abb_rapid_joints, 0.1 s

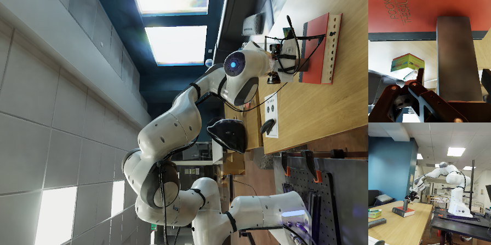R joints -69 48 51 -127 22 156 -116, 566 -30 142, 29 65 -71, -92 40 0, 79. Camera 208 -823 499, 16 99 5, 0 5 -100
MoveAbsJ [-68.9,48.4,51.3,-127.1,22.2,156.4,-116.2], vmax, fine, tool0;
g_MoveTo 79.2;

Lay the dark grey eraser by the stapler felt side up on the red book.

MoveAbsJ [-68.5,48.1,50.9,-126.8,22.3,155.2,-116.3], vmax, fine, tool0;
g_MoveTo 79.9;
